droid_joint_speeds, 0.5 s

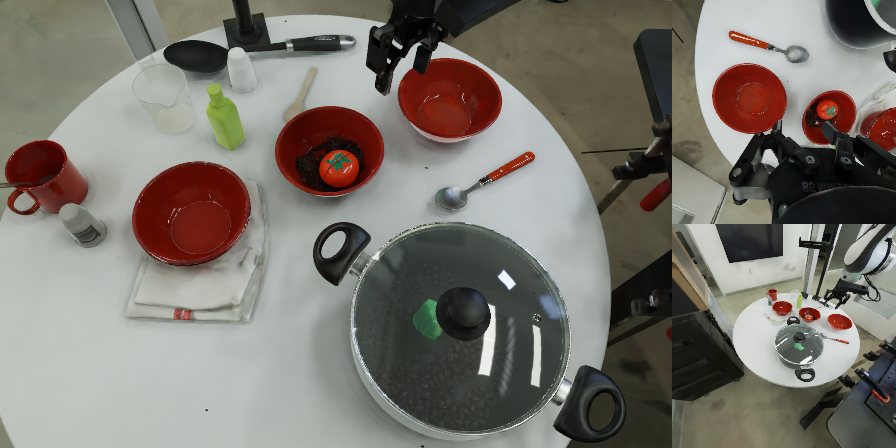R joints -38 36 14 -122 2 158 17, 533 -200 141, 8 15 -99, 70 70 16, 72. Camera 580 302 667, 5 -46 -89, -100 -7 -2

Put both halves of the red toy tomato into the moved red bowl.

[0.52, 0.06, -0.28, 0.21, -0.07, -0.14, 0.62, 0.18]
